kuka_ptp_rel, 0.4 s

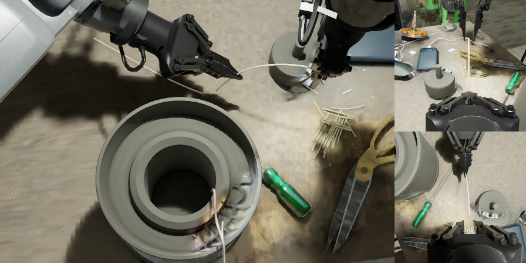R joints 101 73 -148 111 99 -30 -44, 398 -241 149, 2 4 -100, 87 -49 0, 19. L joints -21 -72 65 -64 -54 3 69, 446 -150 79, -42 -74 -53, -88 47 4, 1. Camera 132 -2 871, 30 -8 -95, -27 -96 0

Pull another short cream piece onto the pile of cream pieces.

R: PTP_REL {A1 -3.86, A2 2.50, A3 3.76, A4 -2.84, A5 3.36, A6 -1.27, A7 1.30}
R: GRIP(17.1)
L: GRIP(0.0)
